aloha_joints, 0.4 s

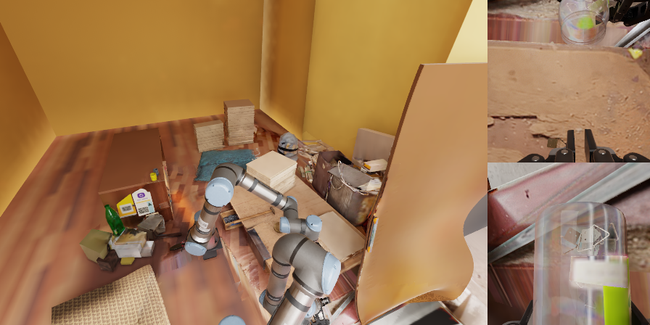R joints -65 -132 -145 45 90 124, 488 -219 -54, 55 26 -80, -84 22 -50, 77. L joints -116 -111 -101 -58 90 55, 470 -64 92, 0 0 -100, -99 -17 0, 13. Camera -69 -676 1210, 26 80 -54, 95 -30 0
[-2.017, -1.936, -1.771, -1.007, 1.576, 0.952, 0.15, -1.128, -2.308, -2.532, 0.778, 1.571, 2.160, 0.87]

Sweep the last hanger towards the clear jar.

[-1.952, -1.838, -1.830, -1.047, 1.576, 1.088, 0.15, -1.128, -2.308, -2.532, 0.778, 1.571, 2.160, 0.42]
